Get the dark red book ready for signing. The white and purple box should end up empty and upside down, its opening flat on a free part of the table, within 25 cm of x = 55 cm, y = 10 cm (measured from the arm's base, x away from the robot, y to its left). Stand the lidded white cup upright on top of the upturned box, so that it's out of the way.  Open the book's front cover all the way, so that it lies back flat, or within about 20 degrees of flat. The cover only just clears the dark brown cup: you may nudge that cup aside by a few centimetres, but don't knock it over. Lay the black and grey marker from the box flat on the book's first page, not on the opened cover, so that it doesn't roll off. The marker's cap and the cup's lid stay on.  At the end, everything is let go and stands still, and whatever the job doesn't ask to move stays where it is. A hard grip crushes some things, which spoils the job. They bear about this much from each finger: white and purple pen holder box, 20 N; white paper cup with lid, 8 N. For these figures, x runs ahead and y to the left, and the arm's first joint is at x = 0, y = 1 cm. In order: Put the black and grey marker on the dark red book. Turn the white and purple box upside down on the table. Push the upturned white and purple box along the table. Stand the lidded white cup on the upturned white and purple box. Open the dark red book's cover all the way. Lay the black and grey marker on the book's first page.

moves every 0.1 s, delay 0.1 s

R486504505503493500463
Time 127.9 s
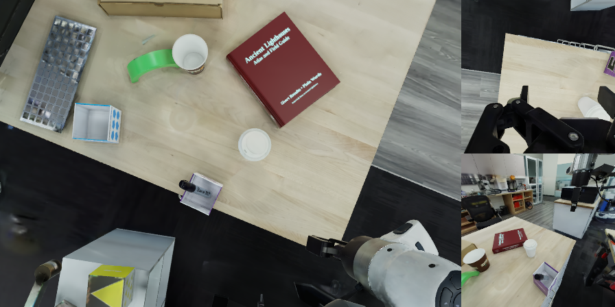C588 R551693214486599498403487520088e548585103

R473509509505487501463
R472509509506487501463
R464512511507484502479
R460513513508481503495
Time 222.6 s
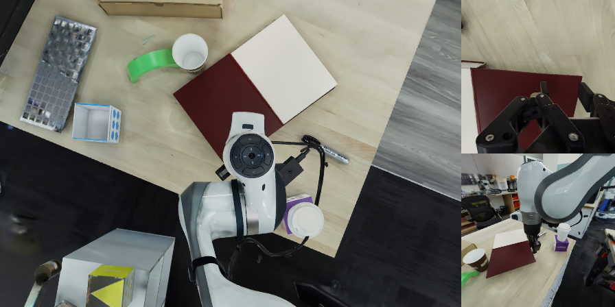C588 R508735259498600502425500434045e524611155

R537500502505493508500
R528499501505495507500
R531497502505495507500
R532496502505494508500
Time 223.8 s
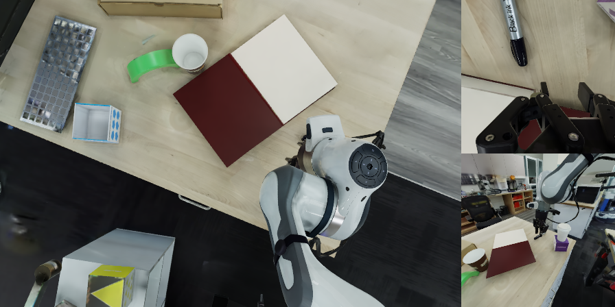C588 R541736262485598510438498421045e541608156

R537496504506493508500e529499501
R529496504505495507500
R532497504505495507500
R532496506505495507500
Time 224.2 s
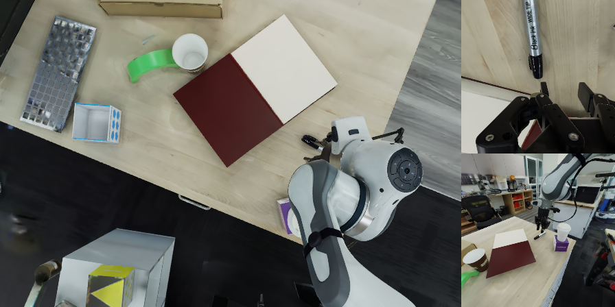C588 R552736262480597513443499418045e548608157

R532497507505494507500
R528497508505495507500
R519505510504496506500
R510513511503498505500
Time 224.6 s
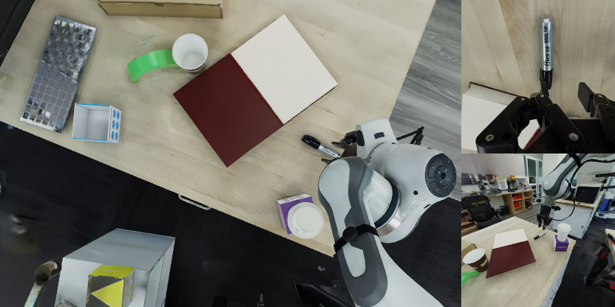C588 R563735262476596514448500415045e553608157

R503519512503498504500
R501521513503499504500
R502520514503499504500
R504518515503500503500
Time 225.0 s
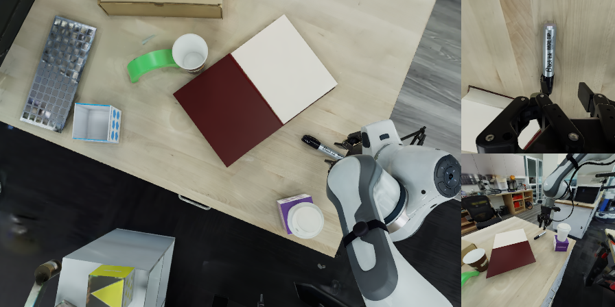C588 R564738261473595514450499413045e555609158

R506516515503500503500
R506515515504500503500
R505514514504500503500
R505512514504501502500
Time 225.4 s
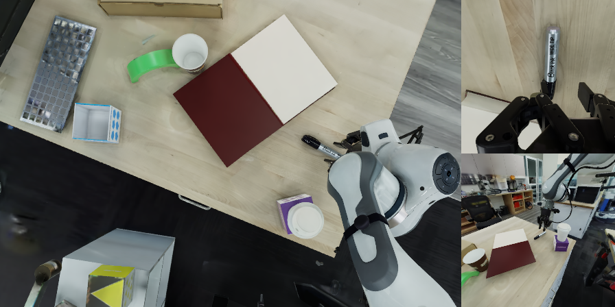C588 R565741262472595514451498413045e556611160

R504510513503501502500
R503507513503501502500
R502506513503501502500
R502505512503501502500
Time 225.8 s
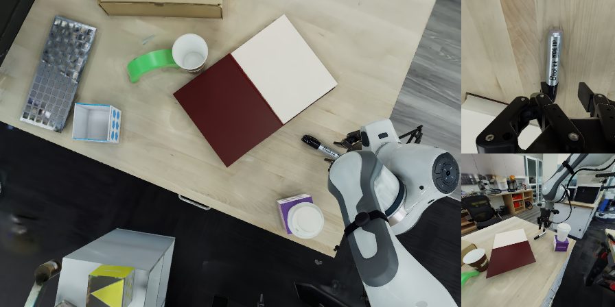C588 R565743262472595514451498413045e556612161

R502505512503501502500
R503505510503501502500
R503505507
R502503504
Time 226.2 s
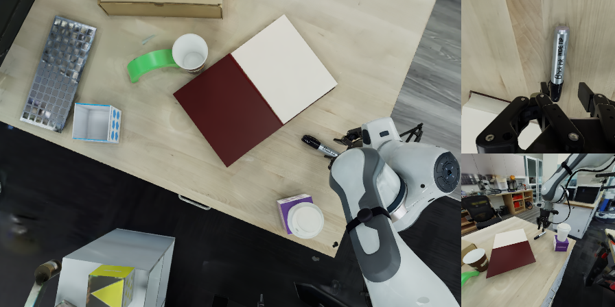C588 R566744265471594516450500413045e557614162

hold
R499498500
R498497499
R498498498
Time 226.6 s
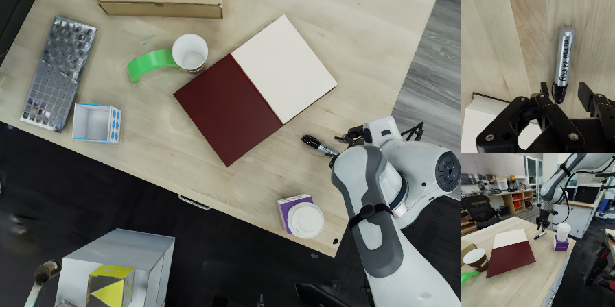C588 R566745266470594517450500413044e558615163

R499498498
R500498498
R500498498
R500498498
R500498498
R500498498
R500498498
R500499497
R500499497
R500500497
R500500497
R500500497
R500500497
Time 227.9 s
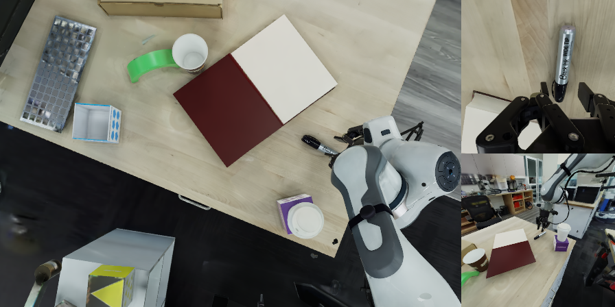C588 R566744266470594517450500413044e558614163

hold
hold
hold
hold
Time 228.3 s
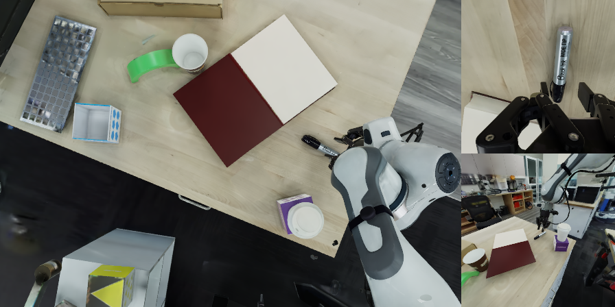C588 R566744265470594517450500413044e557614163

hold
R496510500500497500500
R494518499500495500500
R493520499500495500500
R494523502500497500500
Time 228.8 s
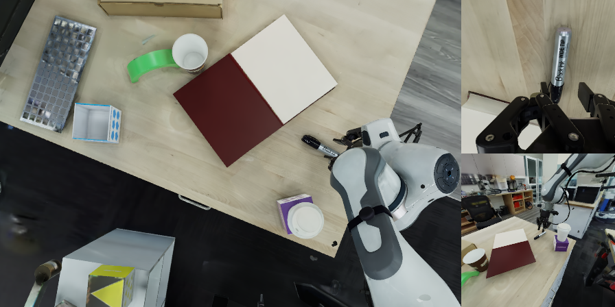C588 R565746264470594516453500412044e557614163

R495524505
R496523507
R496521508
R497519508
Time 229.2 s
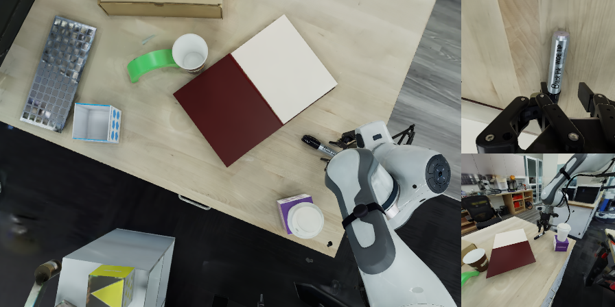C588 R564750263470594515454500411044e557616164

R497518509
R497517509
R497517509
R497515510
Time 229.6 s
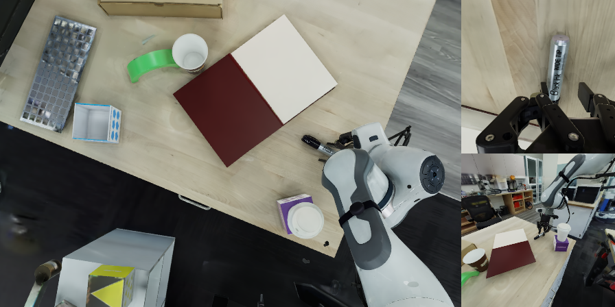C588 R563753262470594515454499411044e557617165

R498512510
R498510511
R499508511
R499507511
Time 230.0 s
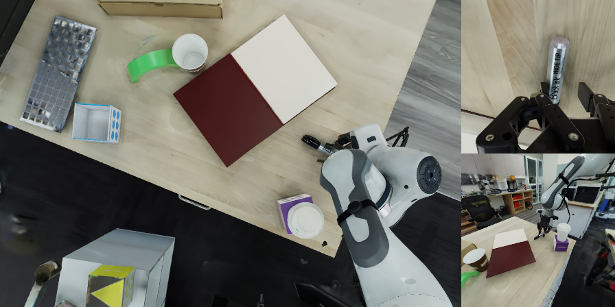C588 R563755262471594515454499411044e557618166

R499507511
R499507510
R500506508
R501504505
R502501502
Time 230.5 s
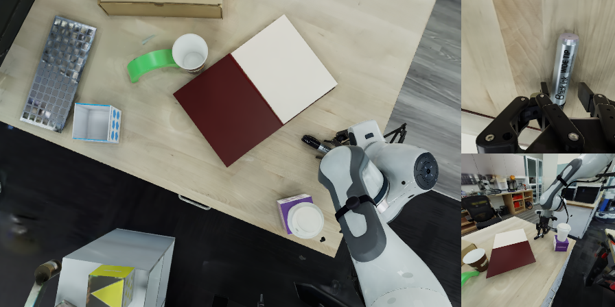C588 R563757264470594515454500411044e557620168

R501498500
R500497499
R499497498
R498498497
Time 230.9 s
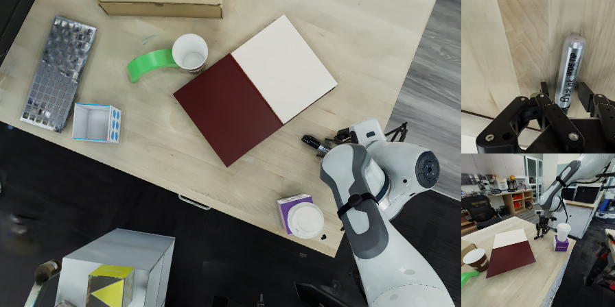C588 R563757265470594516454500411044e558621168

R498498497
R499498497
R500498497
R500498497
R500498497
R500498497
R500498497
R500498497
R500498497
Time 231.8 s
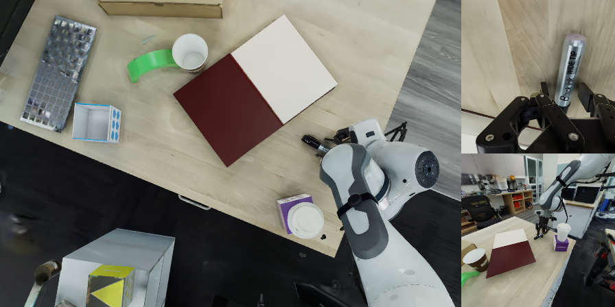C588 R563757266470594516454500411044e558621168

R500499496
R500500497
R500500498
hold
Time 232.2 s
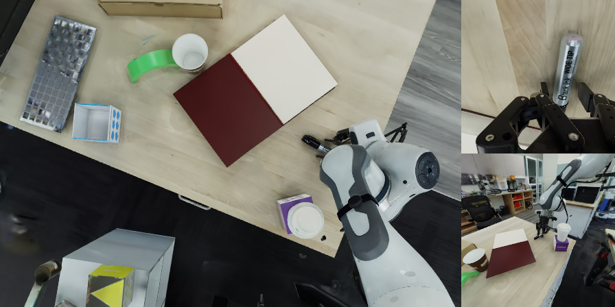C588 R563757265470594516454500411044e558621168

hold
hold
R500500500500500500460
R500500500500500500460
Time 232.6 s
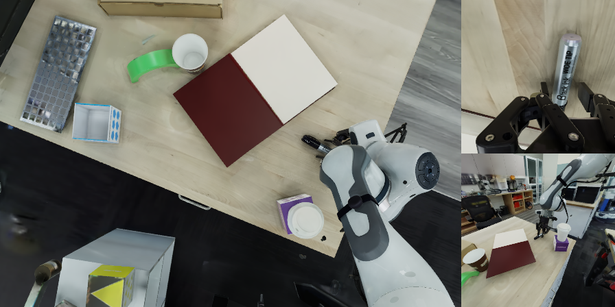C588 R563756265469594516454500411044e558621168

R501500500500500500460
R501500500500500500471
R500500500500500500480
R500500500500500500480
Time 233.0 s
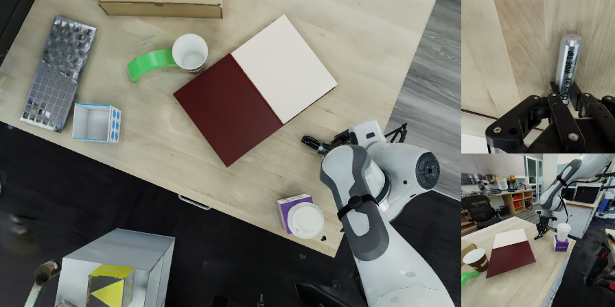C588 R563756265469594516454500411021e558620167

R500479500500500500480
R500457500
R495445511500503499490
R489441520499507499490
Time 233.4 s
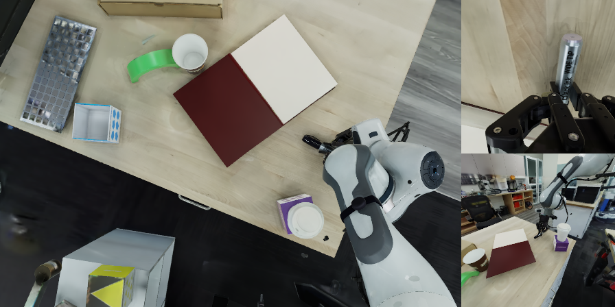C588 R563751266468594516454500411021e558618166

R482459530499511498490
R477479538498513498490
R478497543498513498490
R480506548498514498490
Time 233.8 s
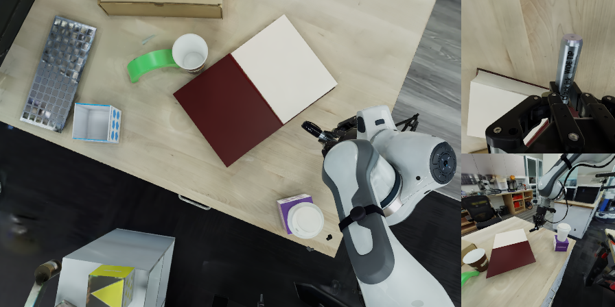C588 R558736272469593519446500416021e554613162

R483510553498514497490
R485511555499514497490
R485511557499514497490
R483510558500515497490
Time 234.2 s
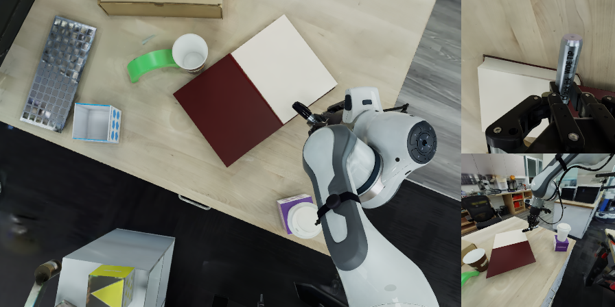C588 R551735283472593522435498424021e550618167

R483509556500515497490
R482509557500514497490
R481508557499514497490
R481508556499514498490
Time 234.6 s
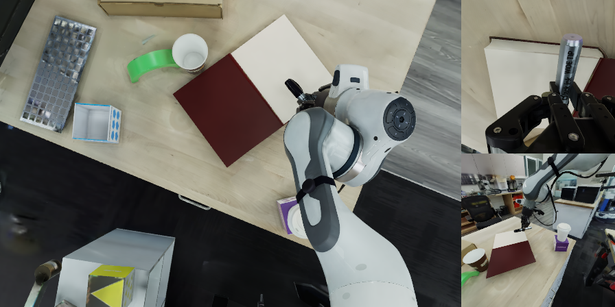C588 R545735296476594526425498434021e546627172

R488509543500510498490
R491517537500508497490
R494523531500507497490
R494525528500507497490
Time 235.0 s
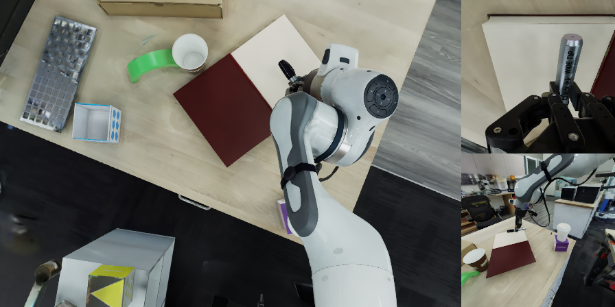C588 R540735306478594527419498442021e543636176

R495522524500505497490
R496522519500504497490
R497521514500502497490
R499519511500502497490
